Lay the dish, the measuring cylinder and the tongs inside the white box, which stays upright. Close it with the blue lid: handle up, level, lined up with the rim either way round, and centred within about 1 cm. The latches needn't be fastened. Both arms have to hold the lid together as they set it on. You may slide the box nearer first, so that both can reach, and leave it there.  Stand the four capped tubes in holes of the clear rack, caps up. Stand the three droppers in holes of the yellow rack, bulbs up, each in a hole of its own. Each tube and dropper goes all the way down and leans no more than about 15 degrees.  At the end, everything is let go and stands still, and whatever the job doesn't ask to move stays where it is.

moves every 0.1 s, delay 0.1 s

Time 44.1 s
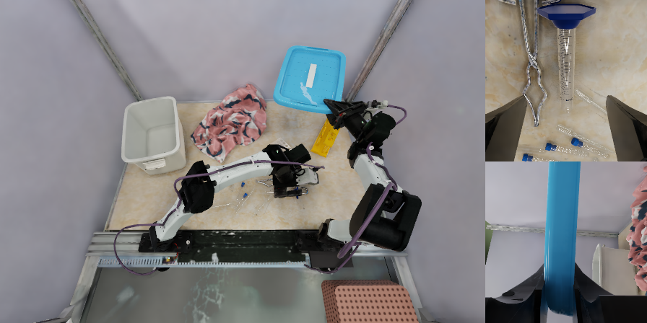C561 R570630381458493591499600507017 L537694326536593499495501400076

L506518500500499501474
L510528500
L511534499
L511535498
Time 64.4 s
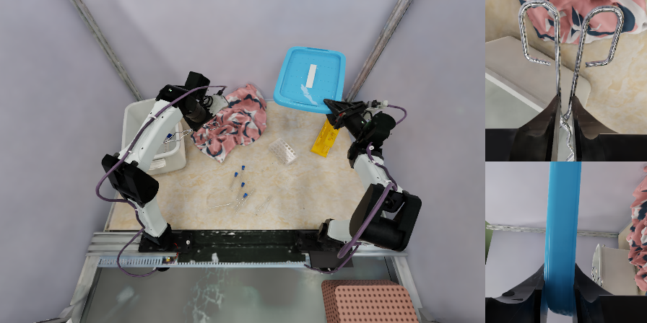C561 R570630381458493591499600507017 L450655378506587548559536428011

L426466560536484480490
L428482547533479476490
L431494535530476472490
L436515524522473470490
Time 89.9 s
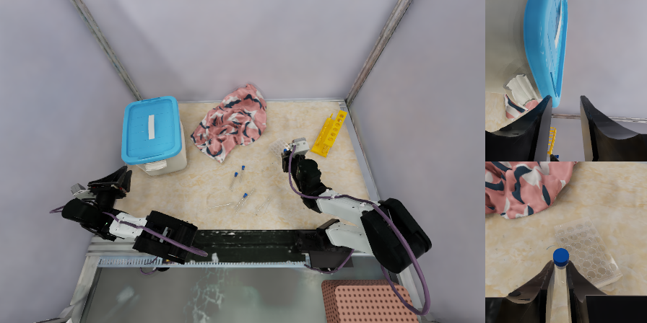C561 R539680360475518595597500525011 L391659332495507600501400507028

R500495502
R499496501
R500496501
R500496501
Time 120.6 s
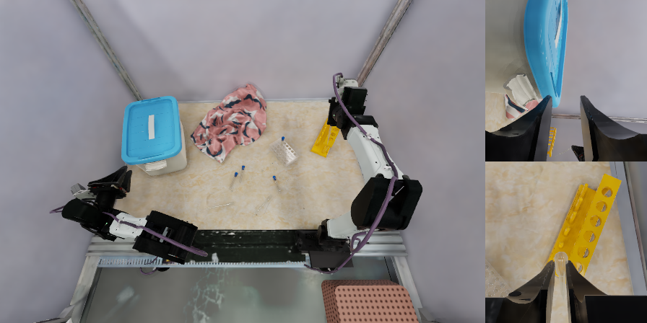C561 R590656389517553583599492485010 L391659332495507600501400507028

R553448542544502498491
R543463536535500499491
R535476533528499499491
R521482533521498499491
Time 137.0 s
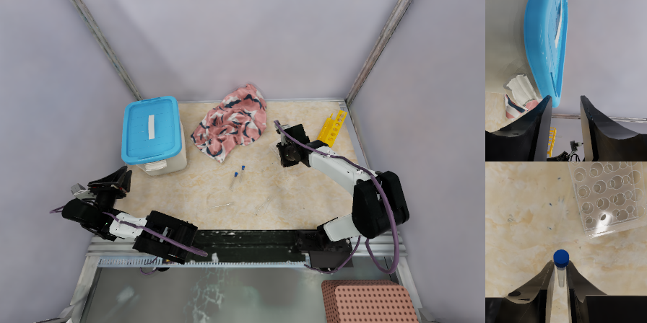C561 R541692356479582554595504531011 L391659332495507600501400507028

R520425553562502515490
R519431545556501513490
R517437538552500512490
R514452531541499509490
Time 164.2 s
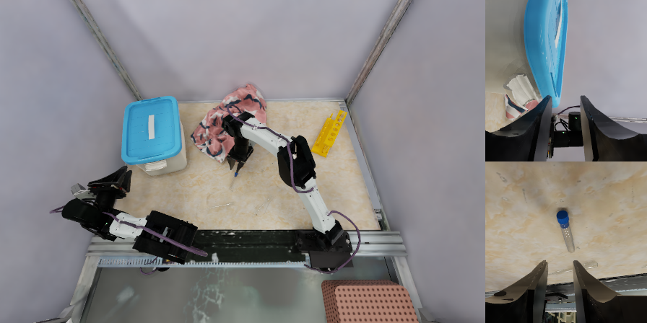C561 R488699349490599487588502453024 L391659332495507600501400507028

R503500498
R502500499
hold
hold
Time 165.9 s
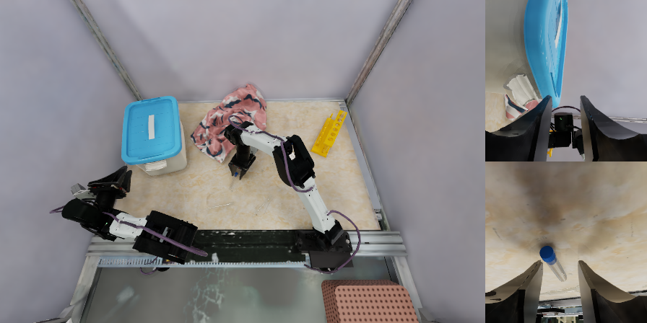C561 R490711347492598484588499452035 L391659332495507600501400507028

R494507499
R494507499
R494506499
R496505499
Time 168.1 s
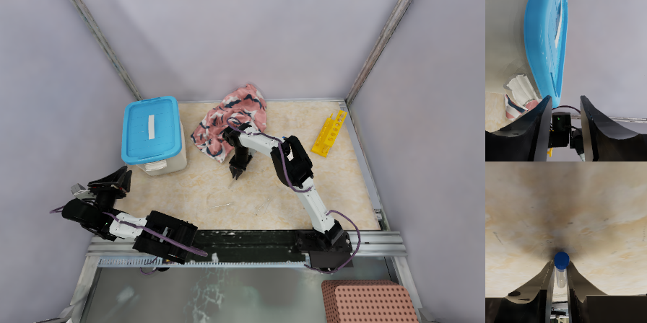C561 R488712347492598484588499453011 L391659332495507600501400507028

R529450531538485505490
R537449536545482505490
R541452540550480504490
R543454546553480503490
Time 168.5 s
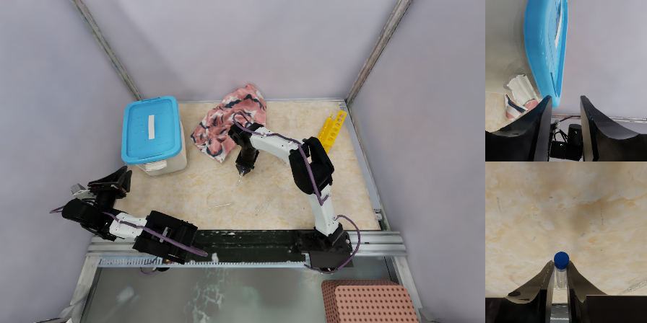C561 R498701347490599508593512466011 L391659332495507600501400507028

R545453549556480501490
R546449551559481500490
R548442551562483498490
R550435551564485498490
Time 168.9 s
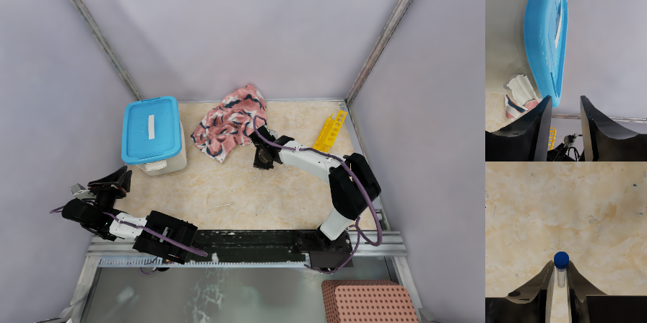C561 R515693352484587546597522493011 L391659332495507600501400507028

R550431547564487498490
R549429542563488498490
R549435535559491497490
R549440529554493497490
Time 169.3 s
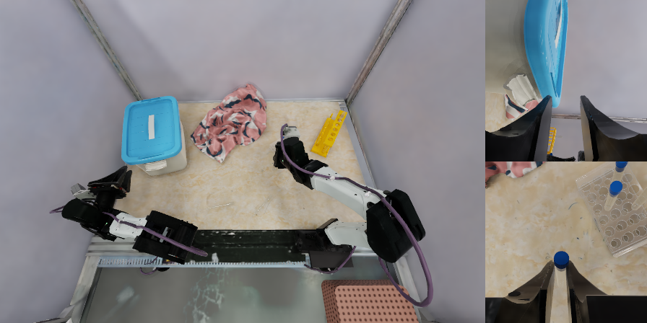C561 R534684358478556580597518514011 L391659332495507600501400507028

R538452525545492495490
R528461521537491492490
R507468526528491494490
R495475531521492496490
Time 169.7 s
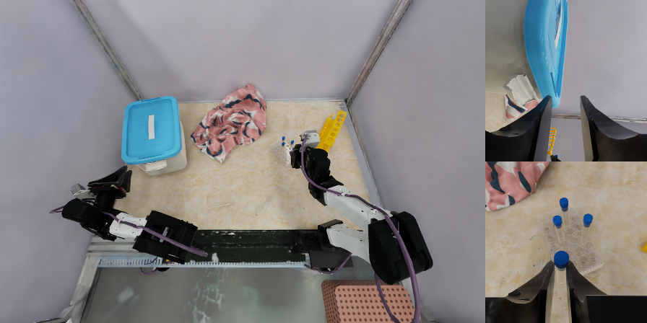C561 R549680362478531593598506521011 L391659332495507600501400507028

R489485530516494498490
R491489527513496499490
R494480523515498501490
R495475520515498502490
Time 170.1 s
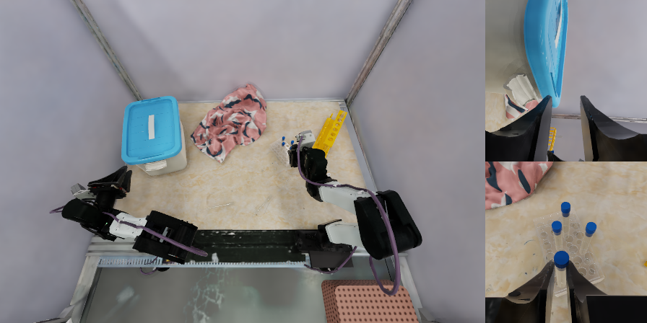C561 R547686367475529592597502526011 L391659332495507600501400507028

R496472517515499502490
R497473514513499502490
R498475512511499502490
R498477510510499501490
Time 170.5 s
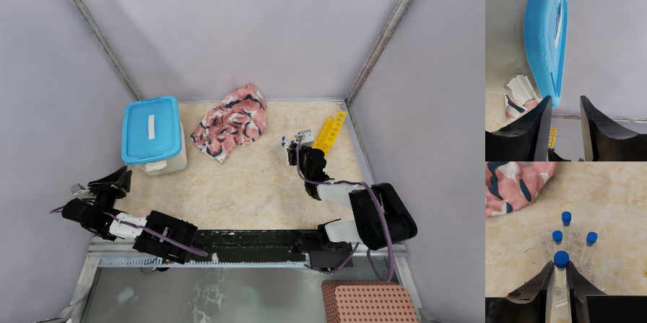C561 R547685369474525593596502526011 L391659332495507600501400507028

R498478510510499501490
R498479510509499501490
R499480509509499501490
R499484507507499501490
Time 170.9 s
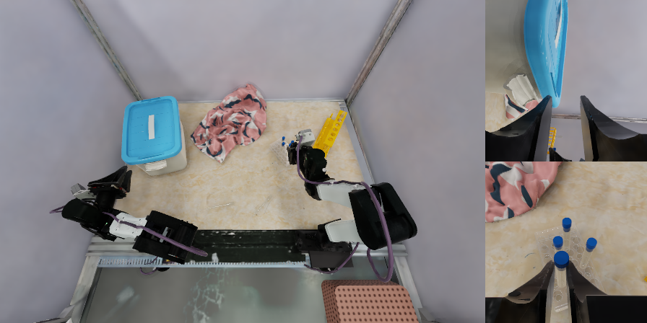C561 R546683370474522594596501527011 L391659332495507600501400507028

R499487506505500501490
R499491504503500501490
R500495503
hold
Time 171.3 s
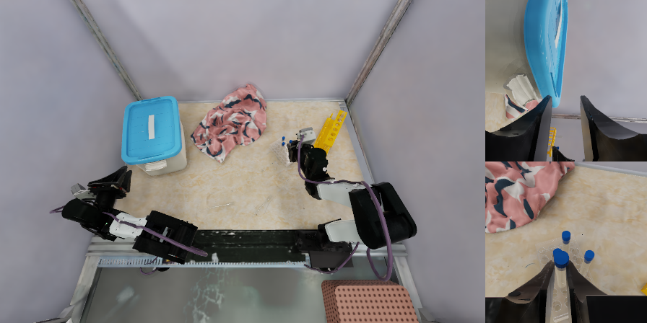C561 R546679371473516595596500527011 L391659332495507600501400507028

hold
R500502499
R500502499
R500502499
R500502499
R500502499
R500502499
R500502499
R500502500
R501506500
R501508500
R502515502
R502518503499500500490
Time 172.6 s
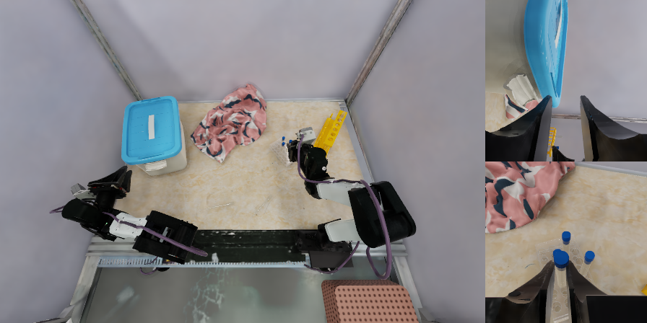C561 R546681372473517595596500527011 L391659332495507600501400507028

R502516502
R502511500
R501505499503499501490
R501504498503499501490
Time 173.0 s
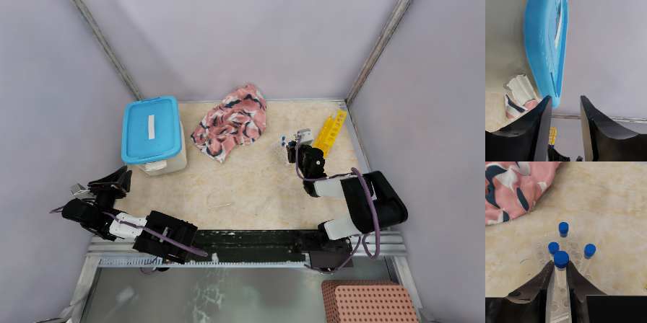C561 R547686373474520594596500527011 L391659332495507600501400507028

R501506496
R501506495
R501504495
R501503495
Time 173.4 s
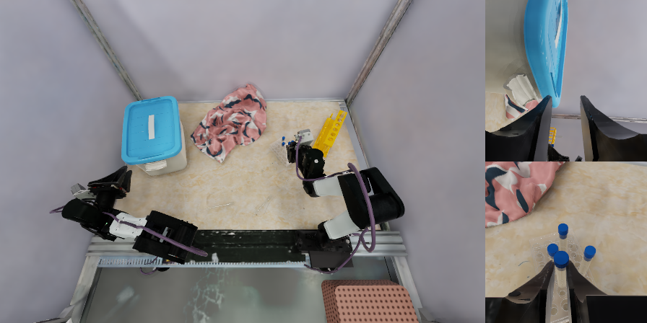C561 R547686374473518595596501527011 L391659332495507600501400507028

R501503495
R501504494
R501504495
R501502497
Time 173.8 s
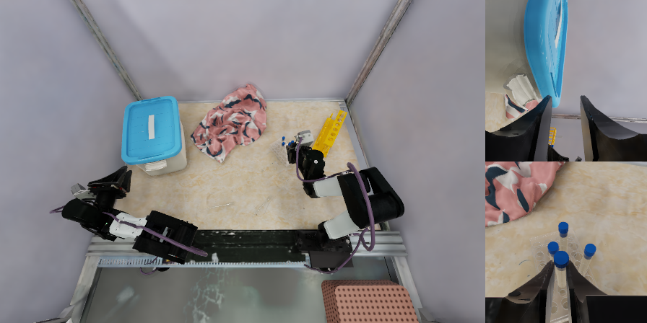C561 R547687373473518595596501527011 L391659332495507600501400507028

hold
hold
hold
hold
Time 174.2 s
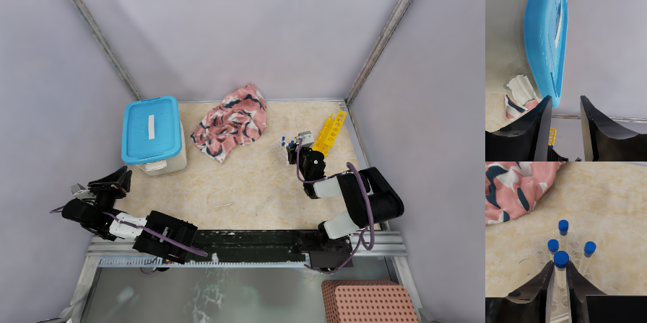C561 R547687372473517595596501528011 L391659332495507600501400507028

hold
R500502500
R500503500
R500506500
R500508499
R500512500
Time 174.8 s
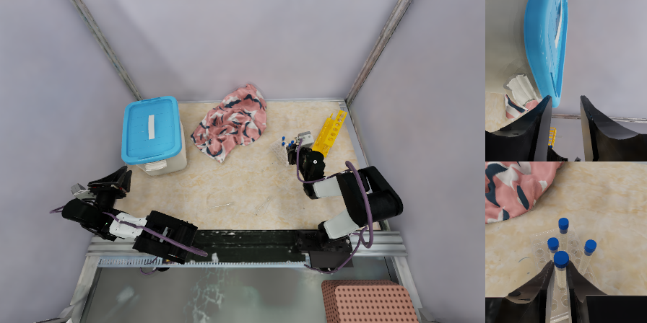C561 R547688372473518594596501528011 L391659332495507600501400507028

R500514500
R499513501
R499511502
R499503503503500500490
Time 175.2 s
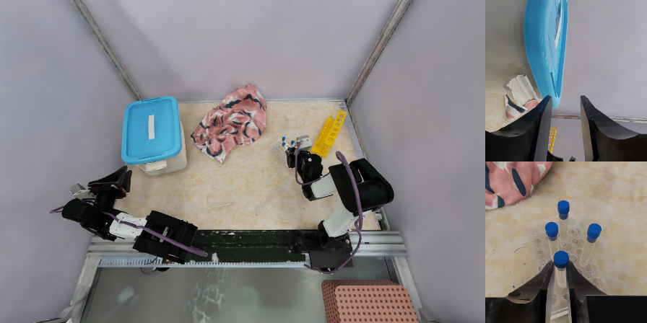C561 R547695372473521594596501528011 L391659332495507600501400507028

R499500503503500500490
R500498501
hold
hold
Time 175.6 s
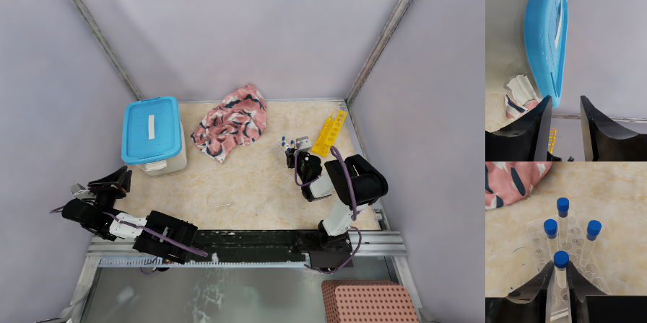C561 R547696372473519594596501528011 L391659332495507600501400507028

hold
hold
hold
hold
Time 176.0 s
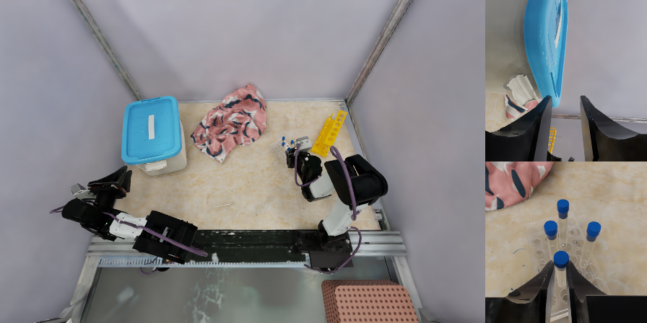C561 R547695372473518594596501528011 L391659332495507600501400507028

hold
R500500501500500500515
R500500501500501500515
R500500501500501500514
hold
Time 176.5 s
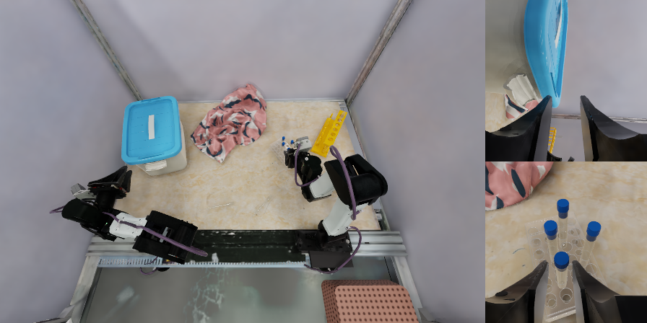C561 R547695372473518594596500528024 L391659332495507600501400507028

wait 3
R502498496
R503496492
R507512474490501499500
R511526457481502499500
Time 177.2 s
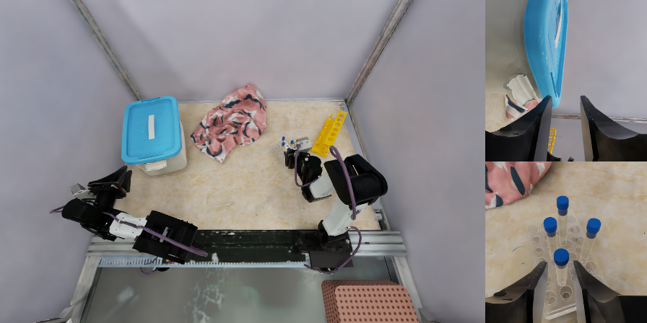C561 R547696371473519594596500528025 L391659332495507600501400507028

R506523452475506504500
R499520453471510508500
R493517456468514511500
R493520454465516512500
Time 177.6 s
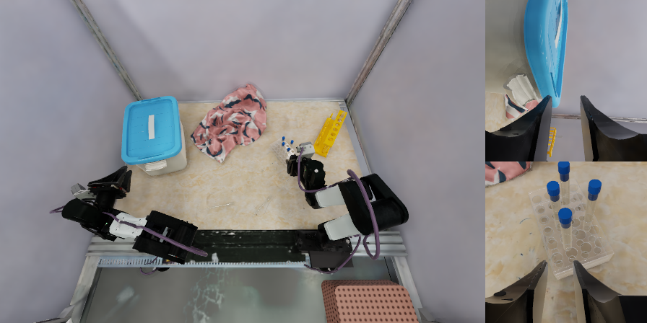C561 R548697360475531592597508524025 L391659332495507600501400507028

R496523454461520512500
R497522454458522511500
R495520451455524510500
R495517449454526509500
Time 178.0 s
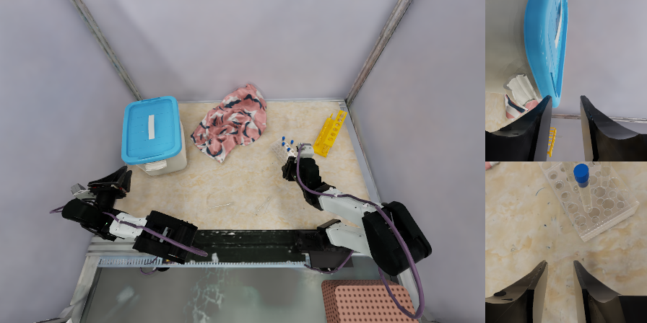C561 R543697351480554582596526506025 L391659332495507600501400507028

R493515446452527507500
R493513443451528505500
R489514443449527504500
R487512443448526503500
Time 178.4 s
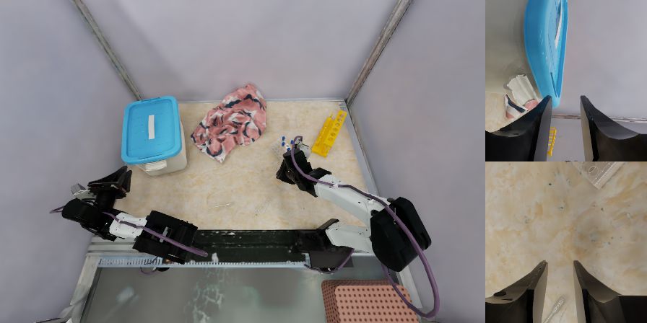C561 R536697342487580559591533475025 L391659332495507600501400507028

R484509446451523503500
R481506449454521503500
R485504450459519502500
R489502451462517500500
